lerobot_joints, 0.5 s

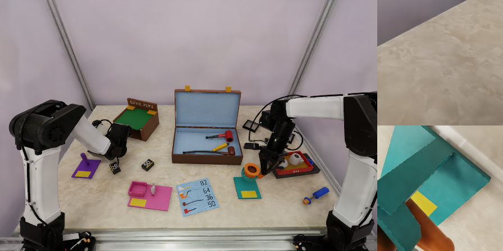R joints 16 109 76 -78 -23 -24, 228 -259 80, -43 28 -86, 47 -74 -48, 13. L joints -17 119 48 28 -56 -38, 428 408 33, 64 67 -38, 72 -69 -1, 44. Camera -172 28 638, 76 -1 -65, -1 -100 1
{"right_j1.pos": 16.0, "right_j2.pos": 109.0, "right_j3.pos": 75.7, "right_j4.pos": -78.0, "right_j5.pos": -22.6, "right_j6.pos": -23.5, "right_grip.pos": 14, "left_j1.pos": -17.4, "left_j2.pos": 119.1, "left_j3.pos": 47.5, "left_j4.pos": 28.4, "left_j5.pos": -56.5, "left_j6.pos": -37.6, "left_grip.pos": 48}

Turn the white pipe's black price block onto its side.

{"right_j1.pos": 16.2, "right_j2.pos": 111.0, "right_j3.pos": 71.6, "right_j4.pos": -72.1, "right_j5.pos": -22.6, "right_j6.pos": -23.9, "right_grip.pos": 0, "left_j1.pos": -17.4, "left_j2.pos": 119.8, "left_j3.pos": 47.5, "left_j4.pos": 29.6, "left_j5.pos": -56.2, "left_j6.pos": -37.7, "left_grip.pos": 0}
